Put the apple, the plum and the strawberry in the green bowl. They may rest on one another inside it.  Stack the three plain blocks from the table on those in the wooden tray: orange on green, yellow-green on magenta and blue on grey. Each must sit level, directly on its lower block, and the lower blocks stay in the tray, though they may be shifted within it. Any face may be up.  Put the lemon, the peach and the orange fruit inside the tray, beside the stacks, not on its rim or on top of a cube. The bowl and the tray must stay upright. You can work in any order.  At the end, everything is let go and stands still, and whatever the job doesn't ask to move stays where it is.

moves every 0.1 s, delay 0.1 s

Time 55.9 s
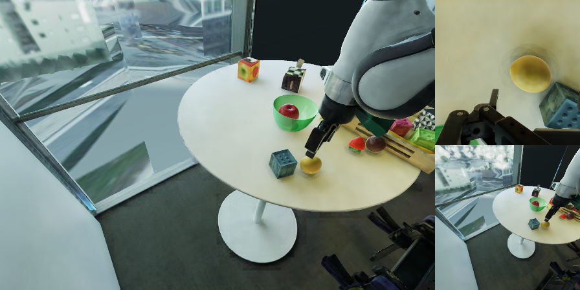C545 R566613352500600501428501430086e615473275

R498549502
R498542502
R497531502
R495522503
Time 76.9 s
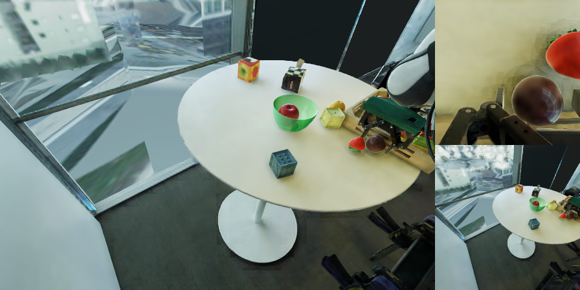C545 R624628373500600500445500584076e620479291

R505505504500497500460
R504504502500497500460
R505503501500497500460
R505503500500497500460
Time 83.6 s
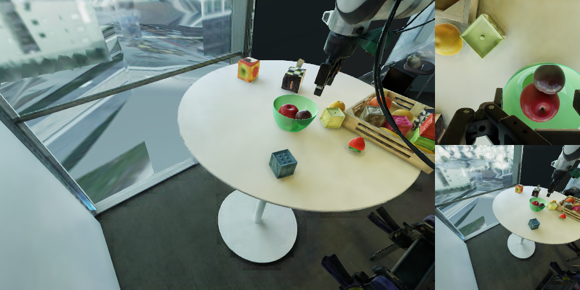C545 R584593401500600500443500418078e616482295

R541513512500455500500
R534524511500457500500
R528533512500460500500
R518533512501469501500
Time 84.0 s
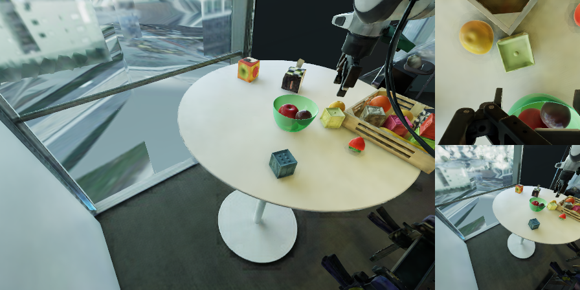C545 R597598403501600498483498401078e621483298

R509530512502478501500
R502520510503487501500
R498510509503492501500
R496504508503496501500
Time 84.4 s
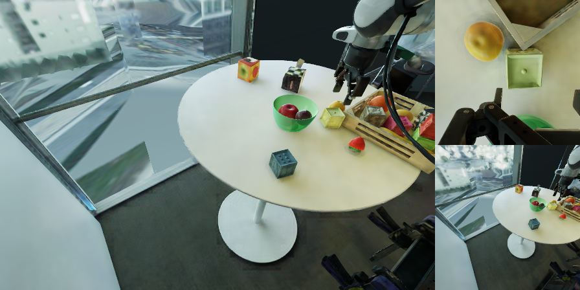C545 R601605404501600497501497400078e622486302

R496501508503498501500
R497501507503499501500
R498502506503499500500
R498503505
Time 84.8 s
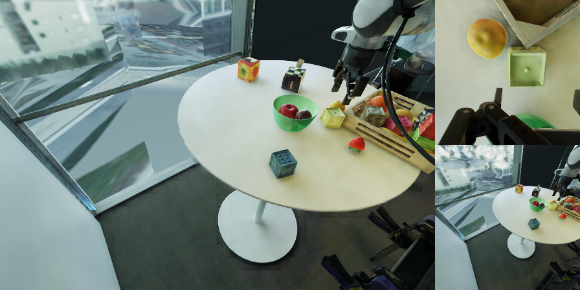C545 R600604406500600498502498400078e622486302

R499503503
R499502501
hold
hold
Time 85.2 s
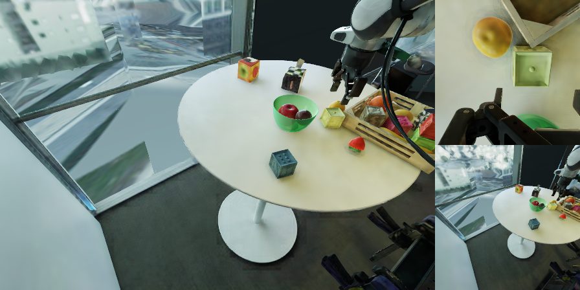C545 R600605407500600500503500400078e622487302

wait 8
R501500498
R501500499
R501505500
R501510501
R501522502
R501534503500499500500
R500545503
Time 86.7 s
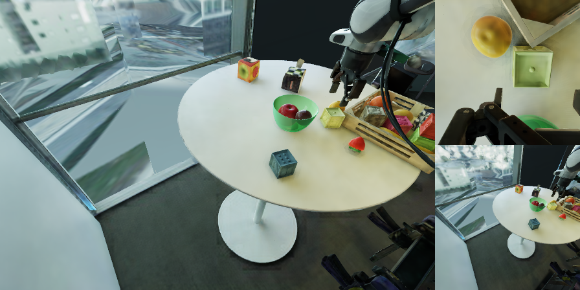C545 R599608406500600500503500400078e621488304

R500552503
R500548504
R500541504
R500529505
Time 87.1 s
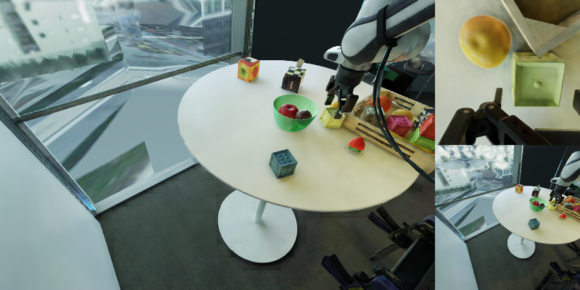C545 R600622406500600500503500400078e621492308

R499520505
R499511506
R499506506
R499503505500499501460
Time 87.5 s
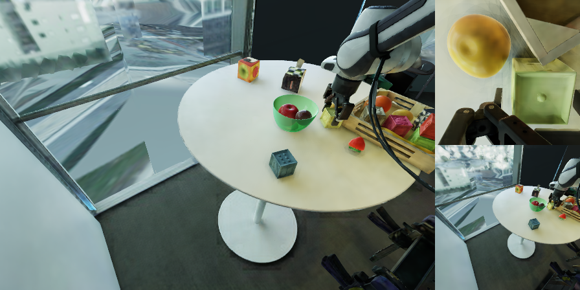C545 R600627406500600500503500400078e620495310

R499502505500499501460
R499502504500499500460
R499502503500500501460
R500502502500500500460
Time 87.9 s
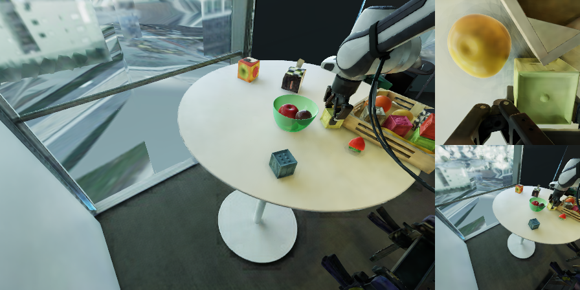C545 R600626406500600500503500400050e620495310

R500503501500500500460
R498495498500500500460
R496488495500500500460
R496472495
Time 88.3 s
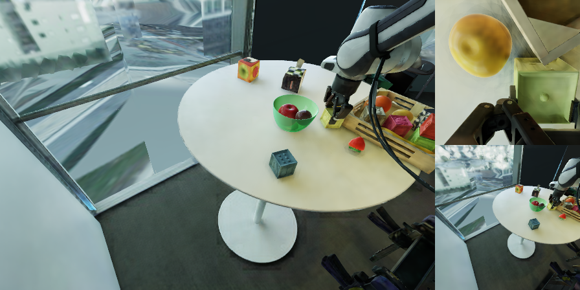C545 R600626406500600500504500400050e620494310

R496456495
R504435494
R511419492
R535420486497504500490
